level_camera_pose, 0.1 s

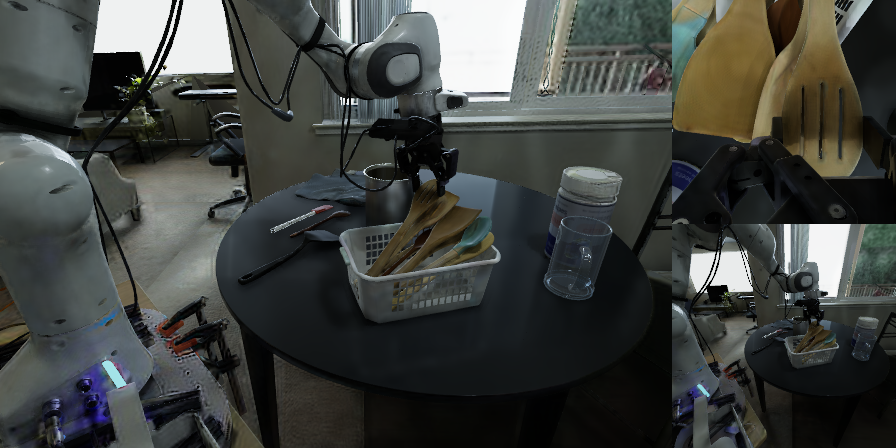R 194 316 767, 16 99 1, -69 11 71, 60. Camera 499, -2 46 89, 100 3 0
R548579442516599501431511571060

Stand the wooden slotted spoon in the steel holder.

R549563452519598507431508572020
